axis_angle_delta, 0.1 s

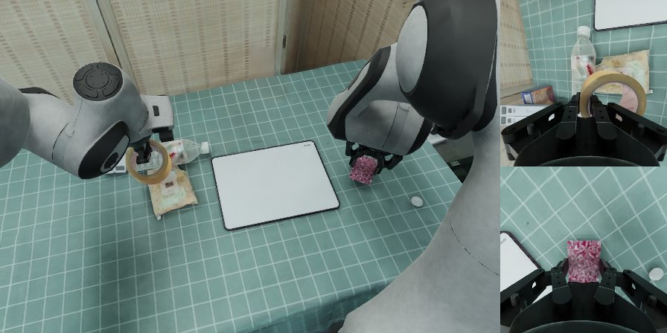R 408 -437 44, 2 0 -100, -62 -78 -1, 52. L 550 93 137, 36 -4 -93, -93 5 -36, 15. Camera -8 4 803, 54 -16 -83, -28 -96 1

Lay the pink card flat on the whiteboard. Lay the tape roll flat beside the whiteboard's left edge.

right position: 0.5 4.6 0.8; rotation: 0.01 0.80 -0.59 1.0; gripper: 1.1
left position: -4.4 3.8 -1.2; rotation: 0.24 0.97 -0.07 7.7; gripper: 0.0
